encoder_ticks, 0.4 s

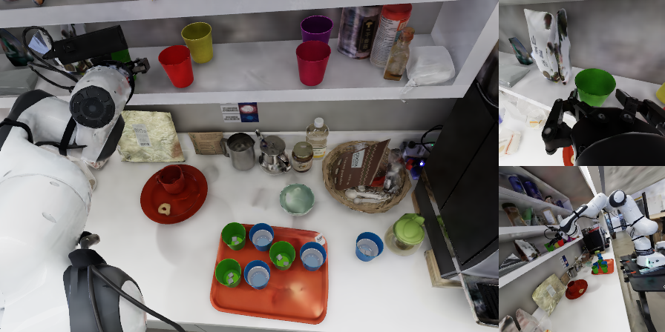R joints 23 16 -2 -100 41 181 139, 787 227 541, 86 30 -41, 34 -94 0, 88. Camera 138 -199 1029, 56 12 -82, 7 -99 -11
2305,2232,2023,915,2518,4111,3635,88

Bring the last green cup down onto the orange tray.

2301,2233,2029,916,2519,4115,3636,88
